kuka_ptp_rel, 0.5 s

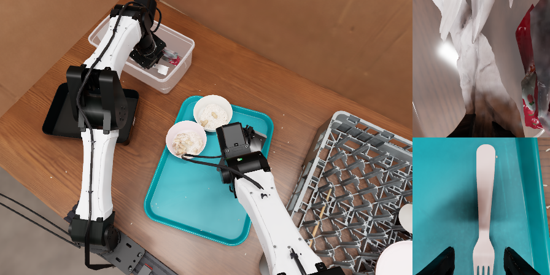R joints 47 122 90 -43 12 38, 353 62 65, 35 7 -93, 12 -99 -2, 36. L joints 26 151 139 -65 -1 -57, 507 486 50, 20 11 -97, 97 -14 19, 6. Camera 133 27 773, 31 21 -93, 55 -84 -1

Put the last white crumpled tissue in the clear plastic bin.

R: PTP_REL {A1 0.87, A2 0.36, A3 0.11, A4 -0.08, A5 1.76, A6 0.95}
R: GRIP(35.7)
L: PTP_REL {A1 0.00, A2 0.12, A3 0.21, A4 -0.10, A5 0.00, A6 0.00}
L: GRIP(1.4)
